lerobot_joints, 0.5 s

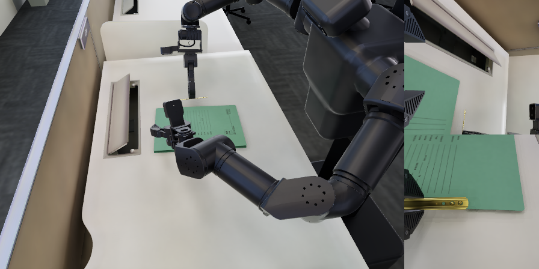R joints -99 -78 115 -82 -119 65 10, 387 -367 50, 5 53 -84, -3 -84 -54, 16. L joints -62 35 -71 -92 49 26 -25, 519 -97 139, 24 -84 -49, -97 -25 -6, 64. Camera 530 667 833, -13 -70 -70, -98 18 0
{"right_j1.pos": -99.1, "right_j2.pos": -77.8, "right_j3.pos": 115.0, "right_j4.pos": -82.2, "right_j5.pos": -119.4, "right_j6.pos": 64.7, "right_j7.pos": 10.3, "right_grip.pos": 15, "left_j1.pos": -62.5, "left_j2.pos": 34.8, "left_j3.pos": -71.3, "left_j4.pos": -92.3, "left_j5.pos": 49.4, "left_j6.pos": 26.0, "left_j7.pos": -25.2, "left_grip.pos": 59}

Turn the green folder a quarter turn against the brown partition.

{"right_j1.pos": -102.3, "right_j2.pos": -66.6, "right_j3.pos": 116.8, "right_j4.pos": -106.9, "right_j5.pos": -146.8, "right_j6.pos": 47.6, "right_j7.pos": -45.7, "right_grip.pos": 8, "left_j1.pos": -63.1, "left_j2.pos": 23.7, "left_j3.pos": -65.0, "left_j4.pos": -73.8, "left_j5.pos": 65.3, "left_j6.pos": 42.1, "left_j7.pos": -18.9, "left_grip.pos": 60}
